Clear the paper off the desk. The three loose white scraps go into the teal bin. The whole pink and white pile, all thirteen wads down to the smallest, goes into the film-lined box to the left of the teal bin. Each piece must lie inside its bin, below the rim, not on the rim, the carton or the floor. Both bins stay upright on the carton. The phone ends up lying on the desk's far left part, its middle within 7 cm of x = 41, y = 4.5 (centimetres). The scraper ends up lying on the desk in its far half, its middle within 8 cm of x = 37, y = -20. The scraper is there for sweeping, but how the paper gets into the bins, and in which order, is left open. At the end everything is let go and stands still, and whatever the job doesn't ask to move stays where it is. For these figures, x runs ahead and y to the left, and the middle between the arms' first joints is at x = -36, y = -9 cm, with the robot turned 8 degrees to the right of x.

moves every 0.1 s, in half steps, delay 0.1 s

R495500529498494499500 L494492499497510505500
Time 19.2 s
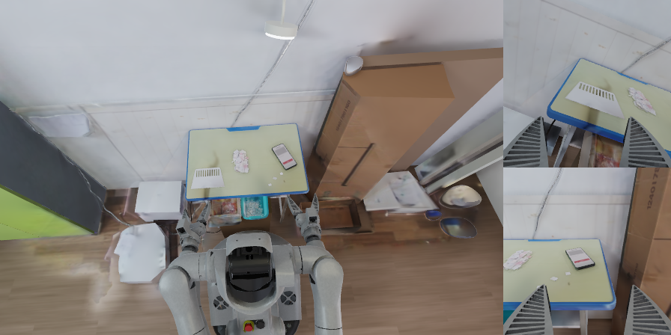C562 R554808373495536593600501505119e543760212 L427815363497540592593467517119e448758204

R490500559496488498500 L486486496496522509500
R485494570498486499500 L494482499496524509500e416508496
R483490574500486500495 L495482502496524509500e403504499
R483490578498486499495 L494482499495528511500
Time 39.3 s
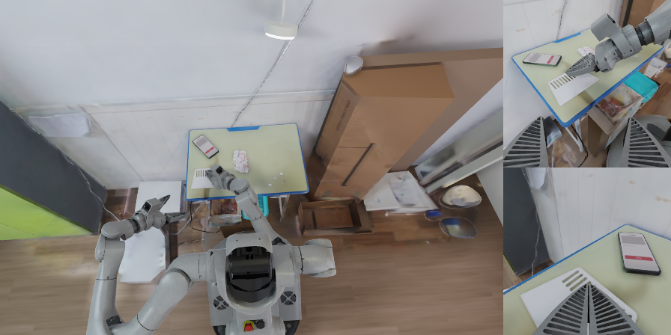C562 R433826415438556555566500575000e516797296 L411798359547567558578500437119e381740226

hold
hold
R500510500
R500518500
R501524498
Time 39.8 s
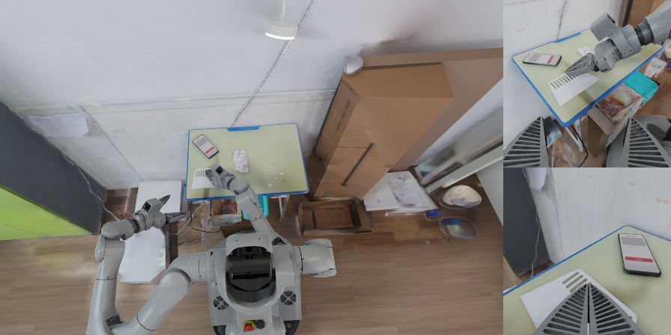C562 R433826415438555555566499575000e516797296 L411798359547567558578500437119e381740226

R504524500
R504518500e517508506
R504516500e519510507
R508516502
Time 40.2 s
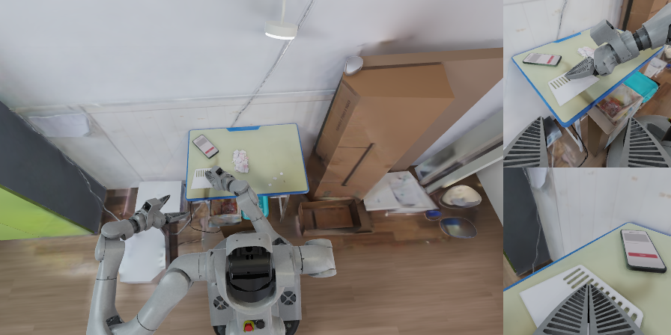C562 R432829415438555555566500575000e517798295 L411798359547567558578500437119e381740226

R504512500
R501512498
R501514498
R503512499
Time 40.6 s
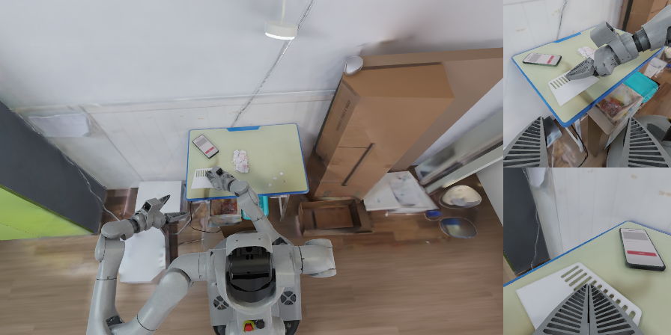C562 R433830416438555555566499575000e519799296 L411798359547567558578500437119e381740226

R504508500e514506507
R504506500e514506507
R506506501
R503506499
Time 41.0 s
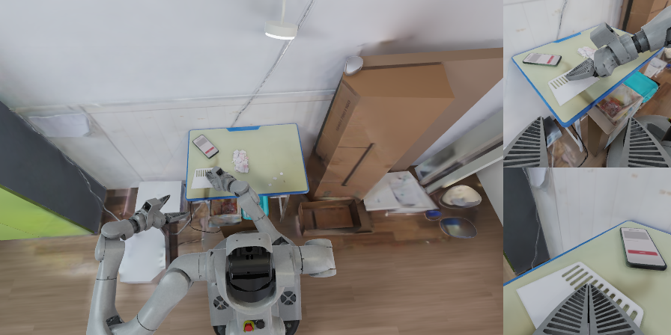C562 R433831416438555555566499575000e520799296 L411798359547567558578500437119e381740226

R503506499
R503506499
R501504498
R501504498
R503504499
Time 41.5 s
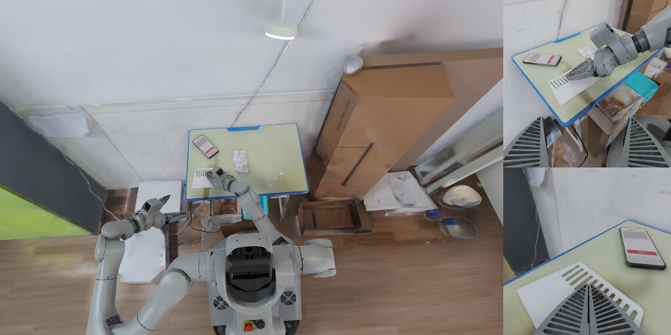C562 R433831416438555555566499575000e520800296 L411798359547567558578500437119e381740226

R503504499
R501504498
R501504498
R503504499
R501504498
R502506496
R503506495
R502506486
R503506479
R504506464
R502506453e521512470
R502508448e522512466
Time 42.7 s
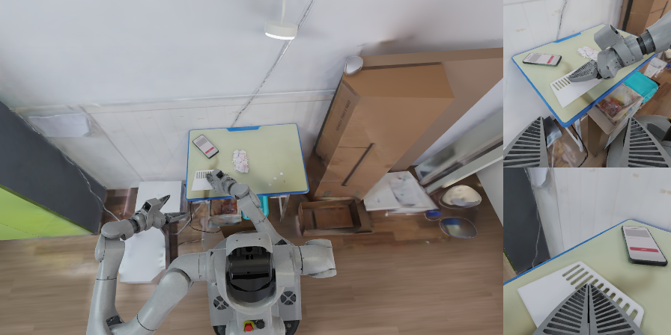C562 R433831411438555556566499575000e521800293 L411798359547567558578500437119e381740226

R504506449
R503506446
R503506446
R503506446
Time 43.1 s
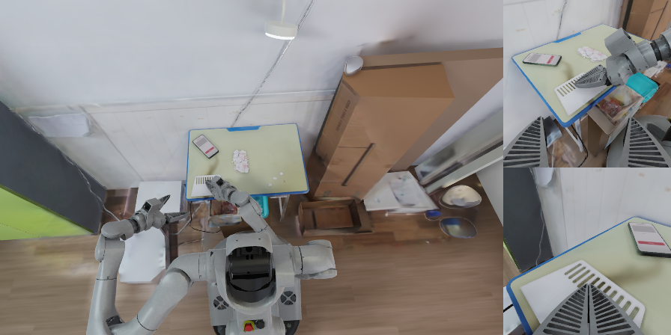C562 R434831402438555556566499575000e524802286 L411798359547567558578500437119e381740226

R503508446
R505508447
R505506447
R504496464
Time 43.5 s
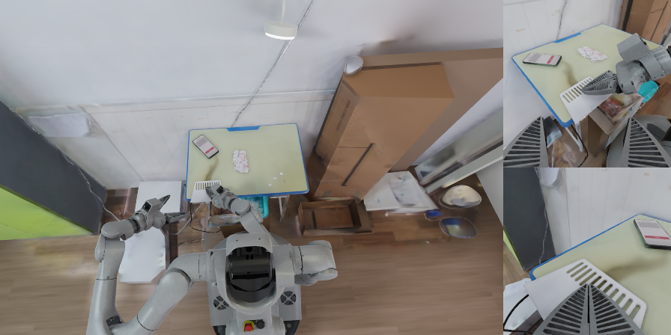C562 R434831392438555556566499575000e527803278 L411798359547567558578500437119e381740226

R501484483
R508466477507496494506
R513450464516492490506
R511468468524488482508e538510489
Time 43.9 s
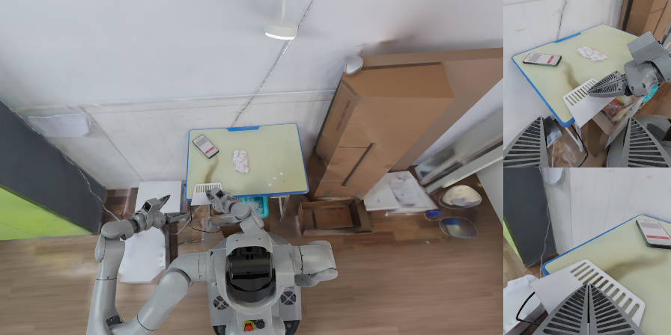C562 R436827386439556556565495576000e529803275 L411798359547567558578500437119e381740226

R507488477528486478508e539510492
R497496474528486478507
R497496479530486479505
R501496485530486479506
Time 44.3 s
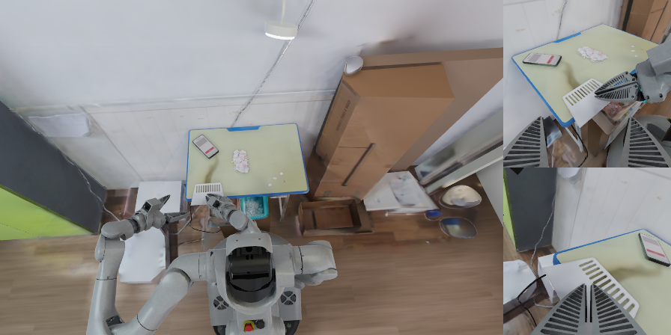C562 R437825380443555561556472578006e538805274 L411798359547567558578500437119e381740226

R500498487531486477505
R500498487531488477507e529502494
R502502486529488476505e525500485
R492508470526484477507
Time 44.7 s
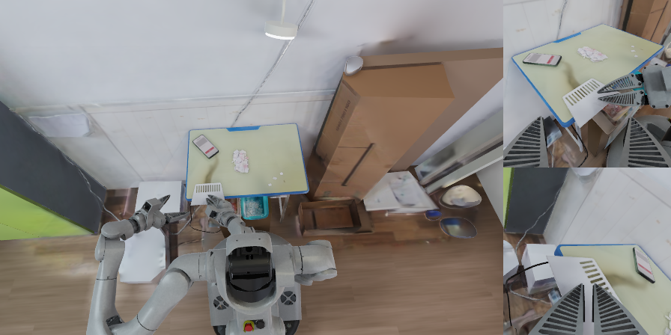C562 R438825377447550568543446573013e546807275 L411798359547567558578500437119e381740226

R495508473526486477505
R498504481529486476507e526500492
R501506485529486476505e522498482
R492514470526484477507
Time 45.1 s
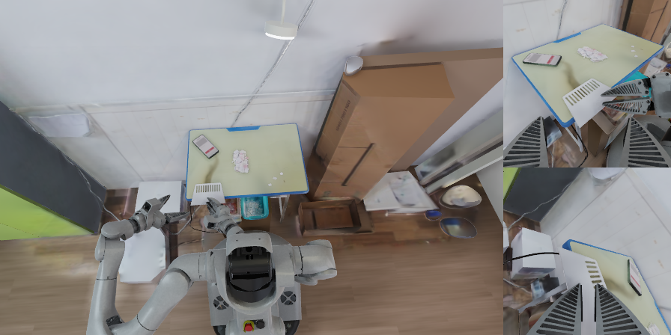C562 R438825374449544573526426563020e551807275 L411798359547567558578500437119e381740226

R493514468526484477505
R496512476527486475507
R496514480527486475505e518496484
R494520489518490484505e511496476
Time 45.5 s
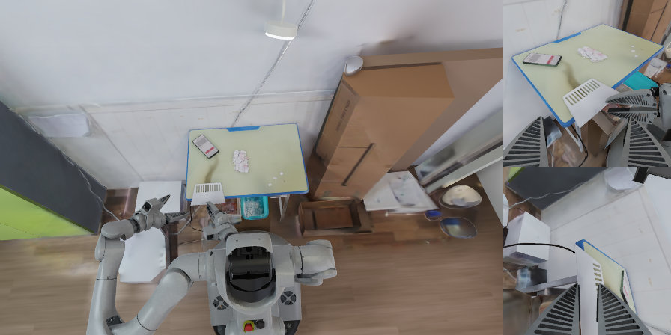C562 R438826369449538577507412548027e556806274 L411798359547567558578500437119e381740226

R493532486506494492500
R495524496502496496500
R493518497502496496500
R495514497
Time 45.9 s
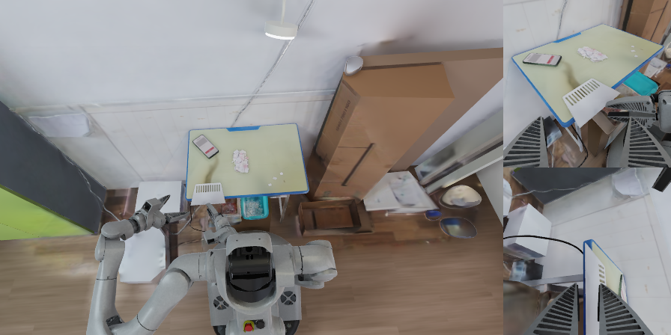C562 R438830368449537578500410543029e557806271 L411798359547567558578500437119e381740226

R494510499503498499500
R492510498503496499500
R493512497
R495510497501498498500e499498493
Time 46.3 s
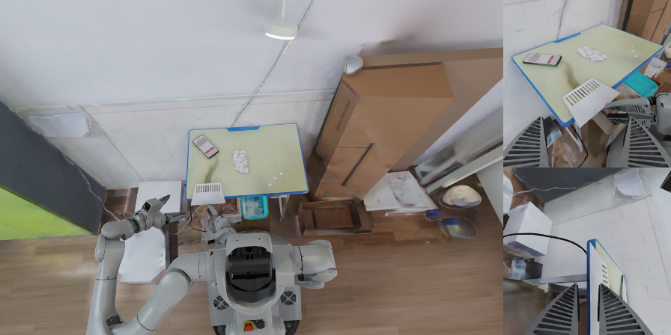C562 R437833368448536578499409541029e557806271 L411798359547567558578500437119e381740226

R496506498e497498492
R494504495
R495502497
R495500497
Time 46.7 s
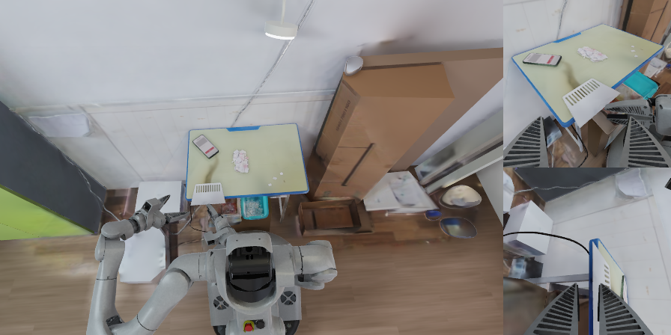C562 R437833368449536578498409541029e557806270 L411798359547567558578500437119e381740226

R495500497
R495500497
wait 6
R494502517
R488504534
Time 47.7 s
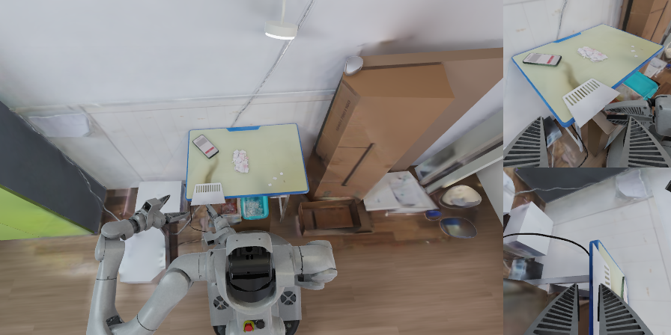C562 R437834368448536577498409541029e556806271 L411798359547567558578500437119e381740226

R482500542
R479496541
R480494533
R485494526
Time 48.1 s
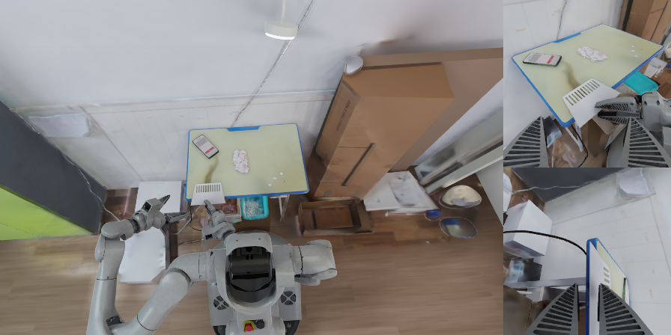C562 R433835375448537577498409542029e553807275 L411798359547567558578500437119e381740226

R493496514503500499487
R497498505503500499487
R499498502502500501493
R499496502
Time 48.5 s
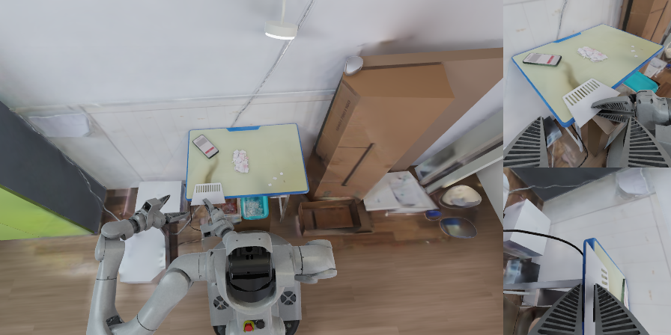C562 R432834377448536578498409541015e551807276 L411798359547567558578500437119e381740226

hold
hold
R502490501501500498494
R502482501501500498494
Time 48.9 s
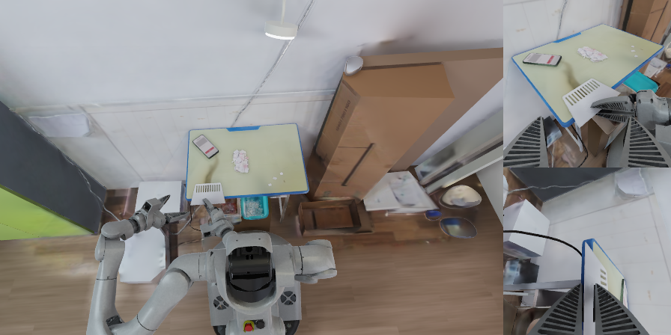C562 R432834377448536578498409541014e551807276 L411798359547567558578500437119e381740226

R499468502500500500487
R498462504499500502489
R497462505499500502493
R498464508498500499495e489500506
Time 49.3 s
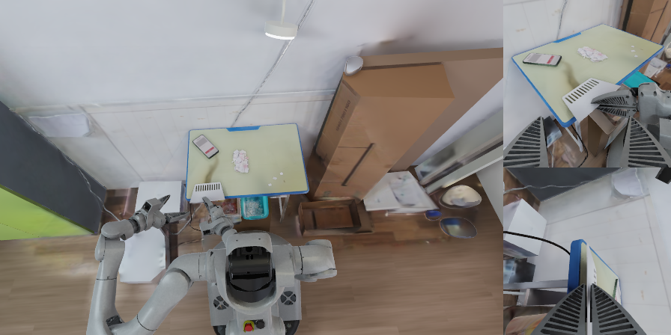C562 R432827379448535578498408540005e550807278 L411798359547567558578500437119e381740226

R500454504
R498442499
R496456500
R496482500
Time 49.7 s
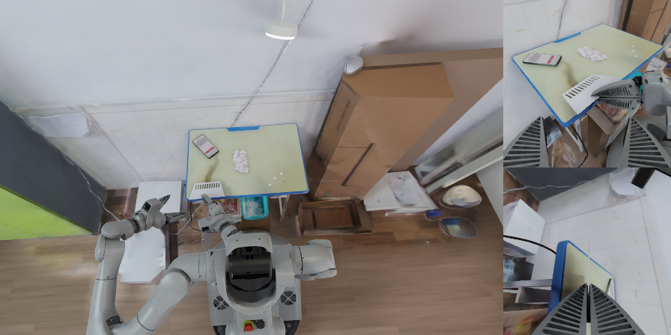C562 R432819379449536578497409541001e548807279 L411798359547567558578500437119e381740226

R498496499
R498496499
R498496499
R498496499
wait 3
